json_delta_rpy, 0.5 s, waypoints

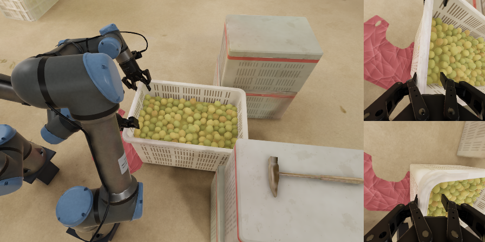R 546 -19 283, -1 -46 -89, 52 -76 39, 57. L 346 -119 288, 48 -12 -87, 51 -76 39, 57. Camera 42 -585 1073, 48 32 -82, 56 -83 0

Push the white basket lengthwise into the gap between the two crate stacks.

{"right": {"position": {"x": 4.6, "y": -10.9, "z": 6.2}, "rotation": {"roll": -0.5, "pitch": -0.4, "yaw": -0.2}, "grip": 0.64}, "left": {"position": {"x": 2.9, "y": -6.8, "z": 4.7}, "rotation": {"roll": -0.6, "pitch": -0.6, "yaw": -0.1}, "grip": 0.64}}
